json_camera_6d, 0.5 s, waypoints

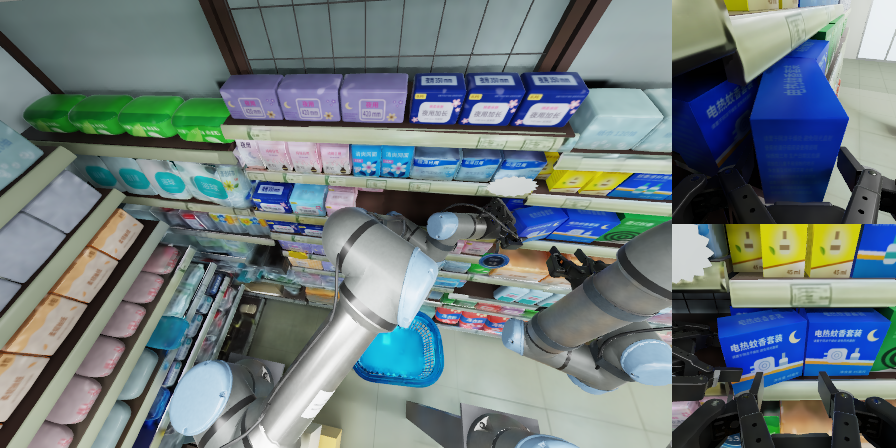R 633 77 684, 21 -60 78, 98 10 -18, 54. L 574 13 790, 94 2 33, 18 81 -56, 80. Camera 765, -10 -55 -83
{"right": {"position": [0.633, 0.077, 0.684], "rotation": [-0.030, -0.797, -0.604, 0.978, 0.101, -0.182], "gripper": 0.054}, "left": {"position": [0.574, 0.013, 0.790], "rotation": [0.283, -0.584, -0.761, 0.175, 0.812, -0.557], "gripper": 0.080}}

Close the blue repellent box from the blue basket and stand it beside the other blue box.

{"right": {"position": [0.624, 0.073, 0.736], "rotation": [-0.043, -0.772, -0.634, 0.978, 0.098, -0.185], "gripper": 0.054}, "left": {"position": [0.531, 0.011, 0.774], "rotation": [0.281, -0.584, -0.761, 0.174, 0.811, -0.558], "gripper": 0.080}}
